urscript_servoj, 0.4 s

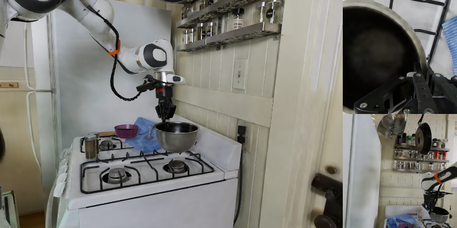R joints 7 14 -2 -106 -11 117 15, 605 9 158, -4 -17 -98, 11 98 -17, 8. Camera 74 -656 361, 63 75 -18, 77 -64 4
servoj([0.1187, 0.2388, -0.0435, -1.8515, -0.1854, 2.0345, 0.2675])
rq_move(233)

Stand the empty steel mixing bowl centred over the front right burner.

servoj([0.1359, -0.0007, -0.0003, -2.1364, -0.2055, 2.0806, 0.3393])
rq_move(255)
